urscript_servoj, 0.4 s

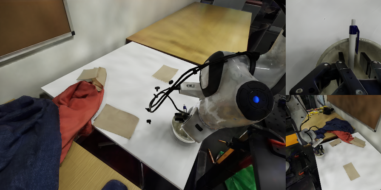R joints 19 42 -3 -136 -92 152 -5, 383 46 49, 19 -47 -86, -93 -37 0, 33. Camera 453 450 508, 21 -70 -69, -93 -36 9
servoj([0.3299, 0.7336, -0.0549, -2.3730, -1.5988, 2.6520, -0.0843])
rq_move(158)

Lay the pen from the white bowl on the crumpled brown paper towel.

servoj([0.3275, 0.7336, -0.0481, -2.3717, -1.5953, 2.6481, -0.0902])
rq_move(157)
